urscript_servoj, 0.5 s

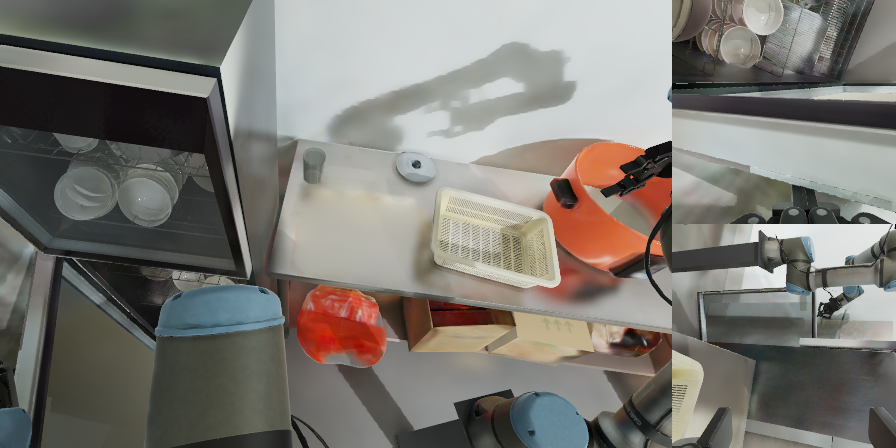R joints -129 -122 -48 -163 133 109, 401 -567 425, -9 94 -33, -3 33 94, 88. L joints -2 -84 -127 -53 57 -189, 296 698 177, 53 4 -84, -84 -6 -54, 1. Camera 46 195 939, 53 -20 -82, -21 -97 10
servoj([-2.2559, -2.1214, -0.8320, -2.8436, 2.3194, 1.9049]) # right
rq_move(0) # right
servoj([-0.0432, -1.4639, -2.2180, -0.9269, 1.0008, -3.3017]) # left
rq_move(253) # left

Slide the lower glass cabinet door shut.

servoj([-0.0437, -1.3896, -2.2876, -0.9489, 0.9686, -3.2653]) # left
rq_move(255) # left
